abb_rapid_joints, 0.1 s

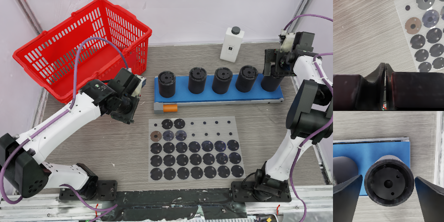R joints -16 106 81 -27 -10 -13, 452 -414 122, 63 0 -77, 0 -100 0, 87. L joints -38 73 64 -58 -8 -16, 211 156 169, 38 -14 -91, -35 -94 0, 0. Camera -201 4 945, 50 3 -87, 1 -100 -2
T_ROB_R: MoveAbsJ [-16.3,106.3,81.3,-26.8,-10.0,-12.6], vmax, fine, tool0;
T_ROB_R: g_MoveTo 86.8;
T_ROB_L: MoveAbsJ [-37.7,72.9,64.3,-58.3,-7.6,-16.0], vmax, fine, tool0;
T_ROB_L: g_MoveTo 0.0;

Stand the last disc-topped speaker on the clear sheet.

T_ROB_R: MoveAbsJ [-16.5,107.0,78.1,-23.3,-10.2,-12.7], vmax, fine, tool0;
T_ROB_R: g_MoveTo 87.3;
